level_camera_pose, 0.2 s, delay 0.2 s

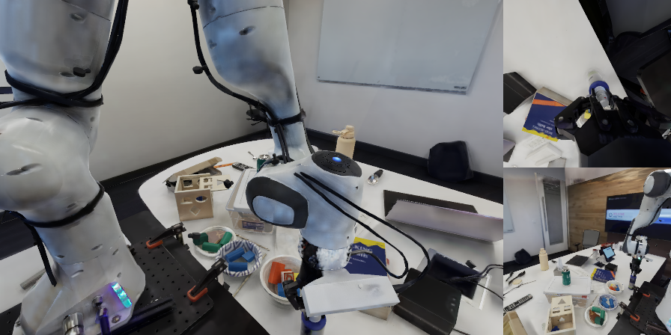R 116 493 316, 0 100 0, -99 0 -11, 28. Camera 646, -1 45 89, 100 2 0
R529623329500600500401500489028

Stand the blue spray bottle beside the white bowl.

R529623329500600500401500489054
